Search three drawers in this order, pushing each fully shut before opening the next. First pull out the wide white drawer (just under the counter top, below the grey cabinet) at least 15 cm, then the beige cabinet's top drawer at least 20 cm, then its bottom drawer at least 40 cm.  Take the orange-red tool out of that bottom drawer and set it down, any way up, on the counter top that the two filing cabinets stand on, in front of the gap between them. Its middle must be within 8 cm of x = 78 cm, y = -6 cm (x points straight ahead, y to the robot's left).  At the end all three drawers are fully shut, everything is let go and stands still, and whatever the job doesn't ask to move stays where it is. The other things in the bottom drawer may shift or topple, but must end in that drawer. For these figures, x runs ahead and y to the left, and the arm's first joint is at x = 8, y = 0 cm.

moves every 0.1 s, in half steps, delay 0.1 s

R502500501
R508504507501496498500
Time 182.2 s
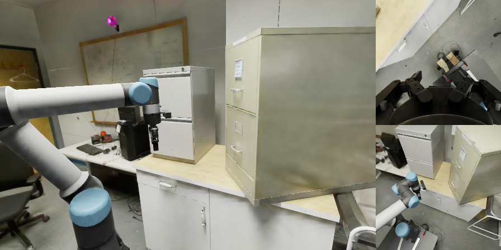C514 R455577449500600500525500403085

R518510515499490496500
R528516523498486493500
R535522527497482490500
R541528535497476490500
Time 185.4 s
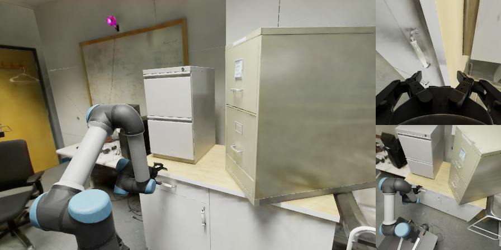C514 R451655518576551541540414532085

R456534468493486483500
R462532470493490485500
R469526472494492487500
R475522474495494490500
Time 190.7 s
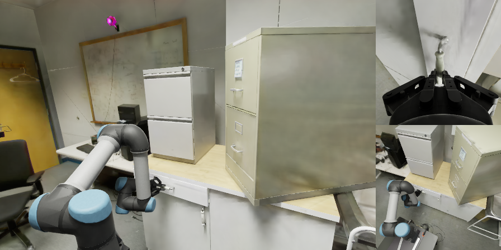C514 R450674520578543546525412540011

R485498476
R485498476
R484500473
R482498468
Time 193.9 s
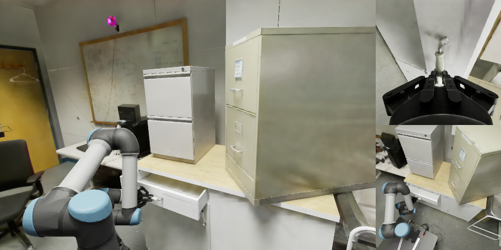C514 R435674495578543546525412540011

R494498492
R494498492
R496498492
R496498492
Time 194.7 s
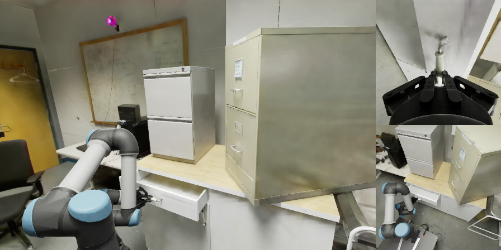C514 R434674493578543546525412540011

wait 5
R506500508
R512500519
R516500527
R517500529
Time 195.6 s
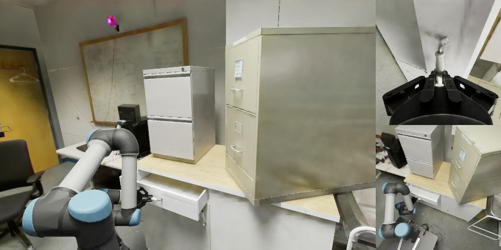C514 R435674495578543546525412540011

R517500529
R519500530
R514500526
R516500527
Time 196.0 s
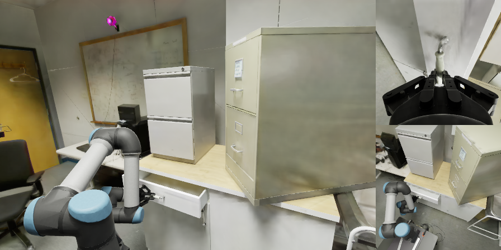C514 R438674500578543546525412540011

R516500527
R518500532
R518500532
R518500532
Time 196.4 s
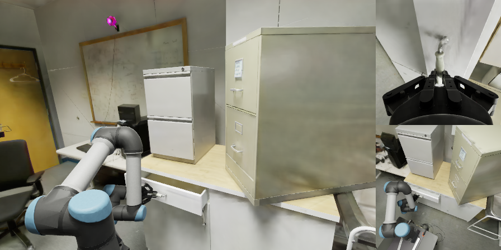C514 R441674505578543546525412540011

R519500530
R516500527
R516500527
R518500528
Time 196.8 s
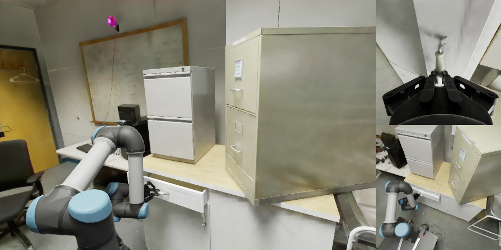C514 R443674509578543546525412540011

R519500530
R519500530
R519500530
R519500530
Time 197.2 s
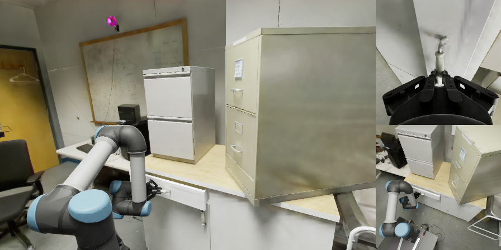C514 R446674514578543546525412540011

R516500527
R515500524
R514502522
R514502522
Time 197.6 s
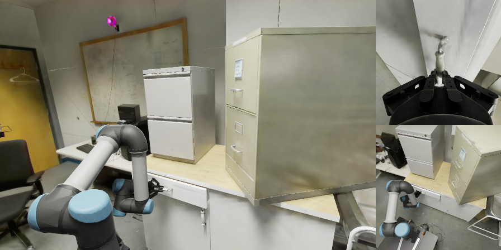C514 R449674518578542546525412540011

R512502519
R511502517
R509502516
R510502514
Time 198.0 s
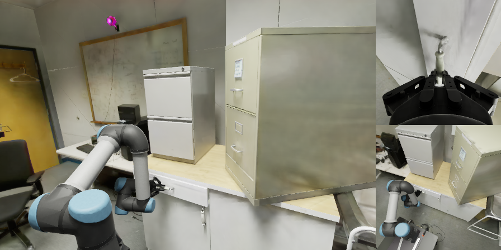C514 R451674521578542546525411539011

R510502514
R508502513
R507502511
R507502511
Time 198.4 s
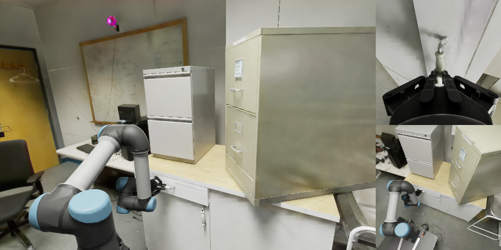C514 R452674523578542546525411539011

R506502508
R506502508
R506502508
R506502508
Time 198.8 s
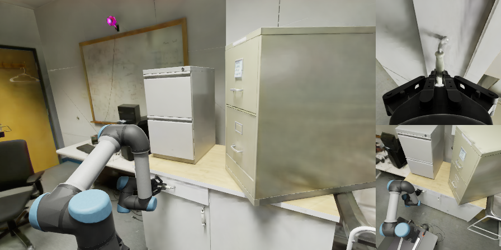C514 R453674524578542546525411539011

R506502508
R504502506
R506502508
R504502506
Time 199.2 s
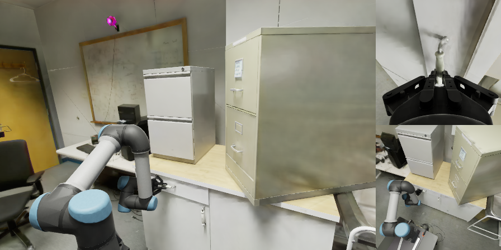C514 R453674525578542546525411539011

R506502508
R504502506
R506502508
R504502506
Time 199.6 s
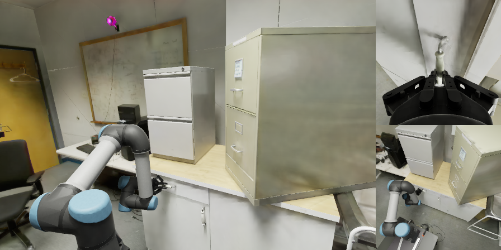C514 R454674526578542546525411539011

R504502506
R503502503
R502502505
R503502503
R503502503
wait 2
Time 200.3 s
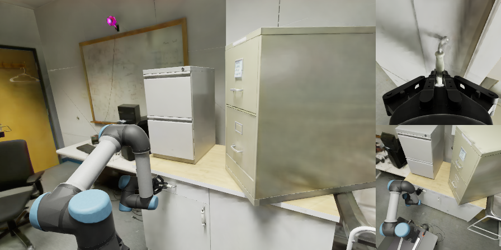C514 R454674527578542546525411539011

R501502503498500499518
R501502503498500499518
R502502501500500500518
R502502501499500502510
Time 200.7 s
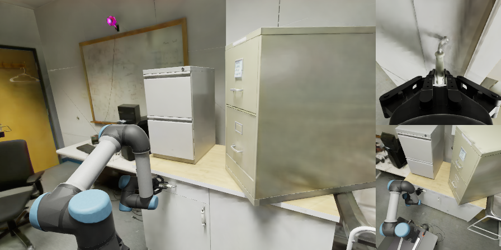C514 R454674527578542546524412540029

hold
hold
hold
hold
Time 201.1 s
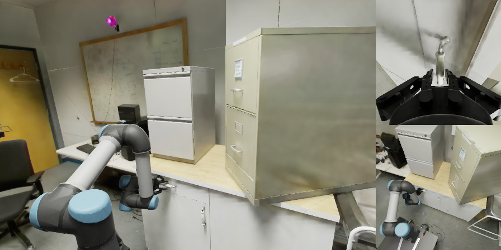C514 R454675527578543546525412540030

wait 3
R488484481
R476468460
R464440434
R463424423
R478404424503502499500
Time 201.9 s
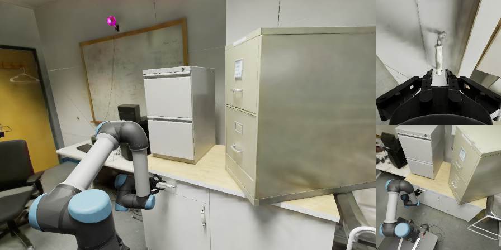C514 R449666517578543546525412540030

R497396431504506499500
R526388450504508499500
R544388460504508501500
R559388472504508501500
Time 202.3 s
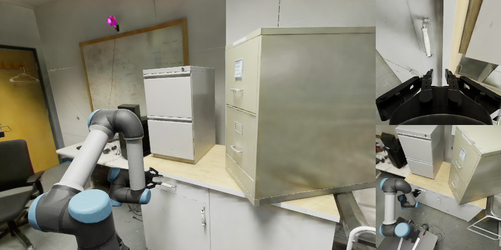C514 R452647506580542543527411537030

R560390474504510501500
R562390475504510501500
R562390475504510501500
R562390475504508501500
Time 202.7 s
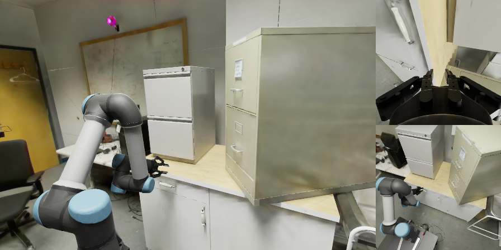C514 R463627502582542539530411534030

R562392475504510501500
R562392475504510501500
R562392475506510502500
R562390475506508502500
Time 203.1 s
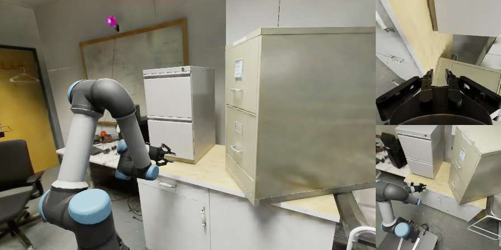C514 R475607497584542535533410529030

R564390476504508501500
R564390476504508499500
R563390478504510499500
R563390478504510499500
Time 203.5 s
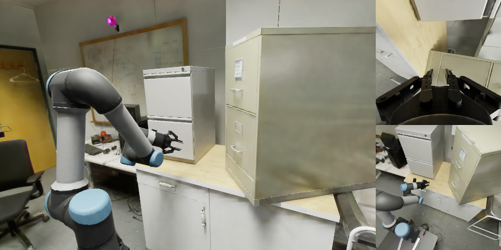C514 R486588492585542531535410525030

R563388478504510501500
R564390476504508501500
R562388475506508502500
R562390475506510502500
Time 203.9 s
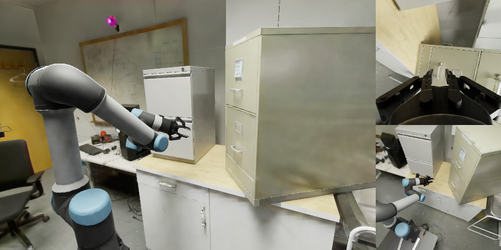C514 R498568488587542527537410521030

R562388475504510499500
R563388478504510499500
R563388478504508499500
R563388478506508502500
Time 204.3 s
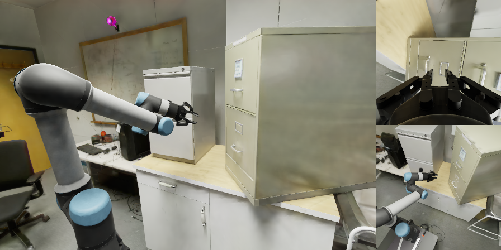C514 R509548483588542523539409516030

R562390475504510501500
R562388475504510501500
R562390475504510501500
R562388473506508502500
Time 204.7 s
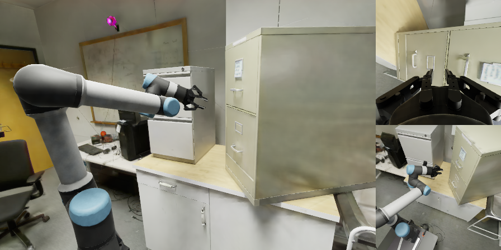C514 R521529479589542518541409512030

R562390475504510499500
R554406479504508499500
R546424484502506501500
R525458490
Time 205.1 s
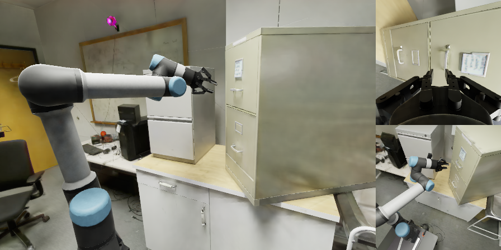C514 R530511475590542515542409507030

R511484498
hold
hold
R513506507
R522510510500502500500
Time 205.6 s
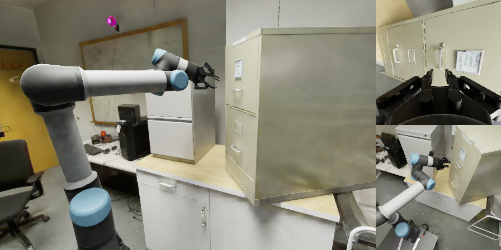C514 R532509474589542514542409507030

R530512513
R530512513
R530510513
R530510513500502500500
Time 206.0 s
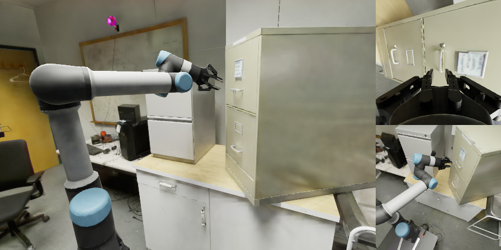C514 R537511476590542513542409506030

R530510511
R528510510
R528510510
R530512511
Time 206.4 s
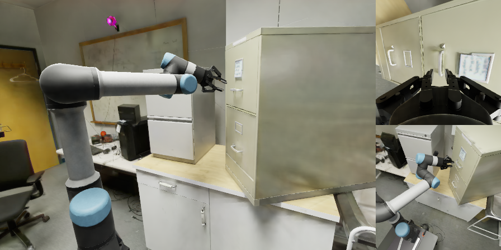C514 R542513478590543512542410506030

R533512509500502500500
R531512509
R531512509
R531514509
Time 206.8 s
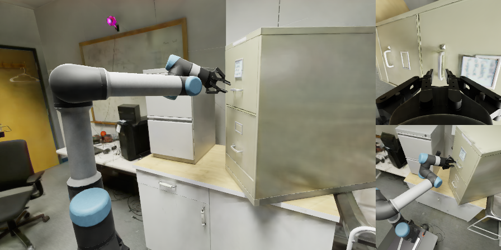C514 R547515480590543512542410506030

R533512508
R529510508
R523508506
R516508503
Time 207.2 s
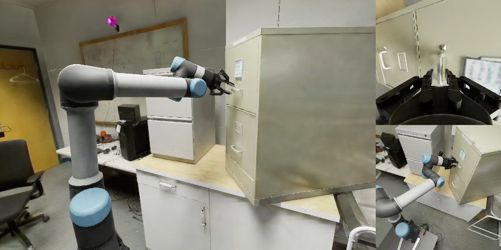C514 R552517481590543512542410506030

R512504502501502498494
R510502501501502498494
R506502502500500500490
R502502501500498500495
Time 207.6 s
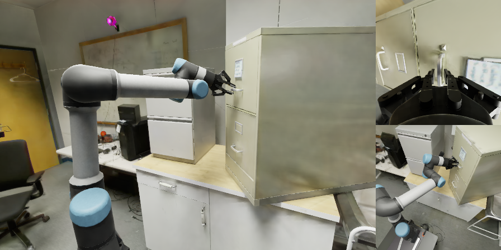C514 R553518481590542511542409505023

R502500501500500500493
hold
R502498501500500500495
hold
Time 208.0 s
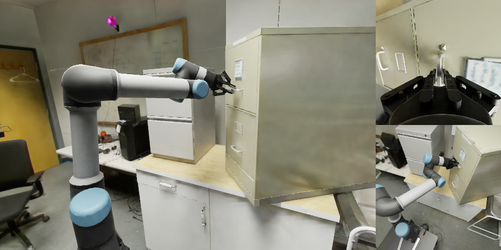C514 R554518481590542511542409505017

R499500502500500500494
hold
R500502500500500500492
R500500500500500500495
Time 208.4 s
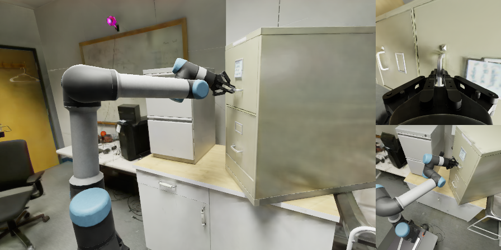C514 R554518481590542511542409505011

R500500500500500500488
R500500500500500500488
R492500499500500500488
R485500499
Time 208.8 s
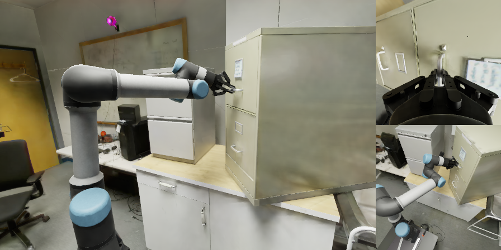C514 R553518481590542511542409505011

R475500498
R470500496
R463500496
R463500496
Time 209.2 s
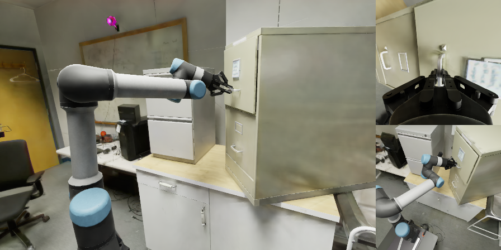C514 R549518480590542511542409505011

R463500496
R463500496
R465500496
R465500496
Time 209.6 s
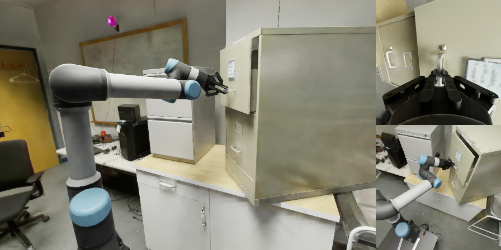C514 R543518480590542511542409505011

R463500496
R462500495
R463500496
R463500496
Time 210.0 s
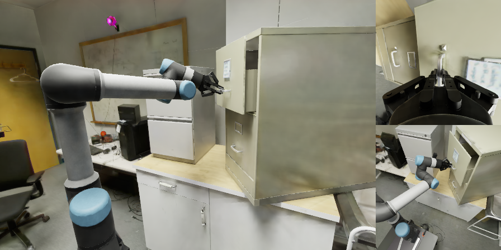C514 R537518479590542511542409505011

R463500496
R463500496
R465500496
R463500496
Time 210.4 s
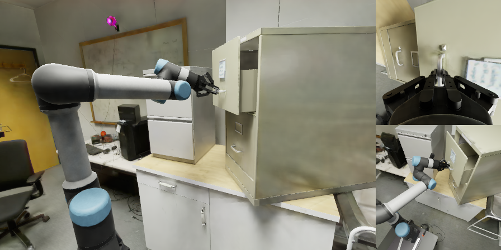C514 R532518478590542511542409505011

R463500496
R463500496
R463500496
R463500496
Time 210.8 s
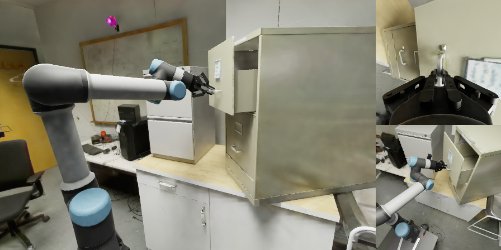C514 R526518477590542511542409505011

R463500496
R465500496
R463500496
R463500497
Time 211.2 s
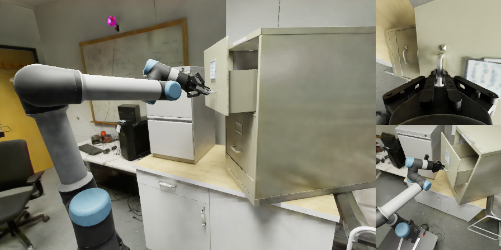C514 R520518477590542511542409505011

R461500497
R463500497
R465498496
R467498497
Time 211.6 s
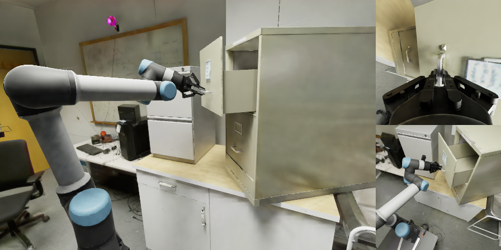C514 R514518476590542511542409505011

R475500498
R477498498
R477498498
R475500498
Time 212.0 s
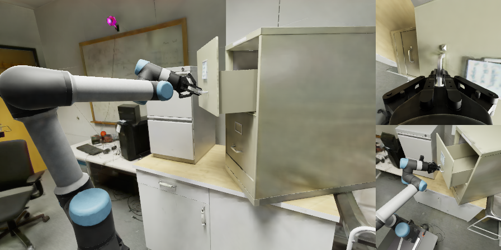C514 R511518475590542511542409505011

R477498498
R479498499
R479498499
R481498500
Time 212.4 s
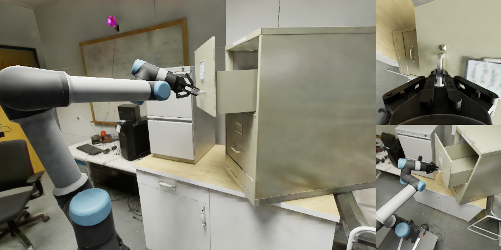C514 R507518475590542510542409505011

R483498500
R485498501
R485498501
R485498499
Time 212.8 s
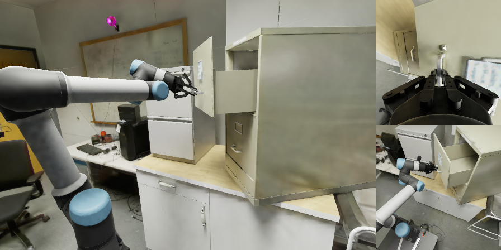C514 R506518475590542510542409505011

R485498499
R487498500
R487498500
R489498500
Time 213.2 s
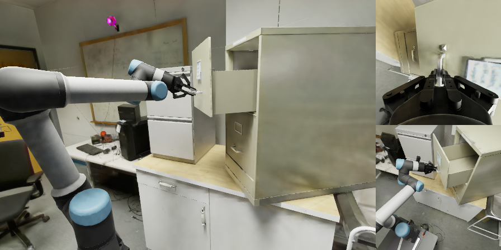C514 R504518475590542510542409505011

R489498500
R489498500
R489498500
R489498500
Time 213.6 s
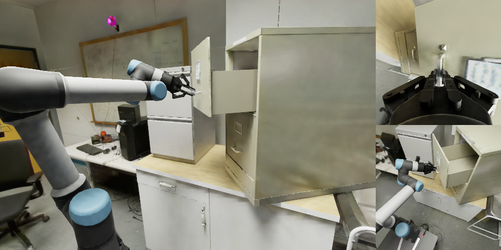C514 R503518474590542510542409505011

R489498500
R487498500
R487498500
R489498500
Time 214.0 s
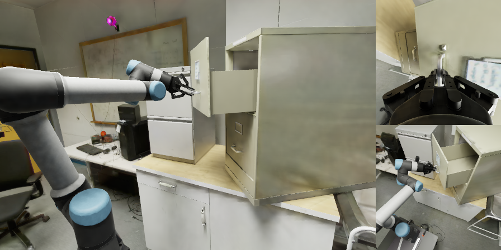C514 R502518474590542510542409505011

R491498501
R493498502
R493498502
R493498502
R493498502
R495498502
R496498501
R496498501
R495498502
R496498501
R496498501
R508498503
R520498505
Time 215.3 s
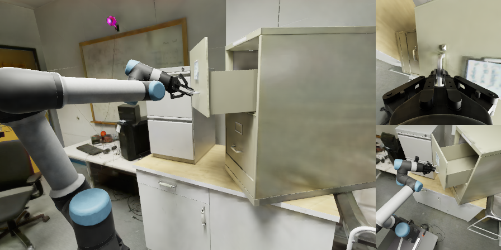C514 R502518474590542511542409505011

R530498506
R532498507
R534498506
R534498506
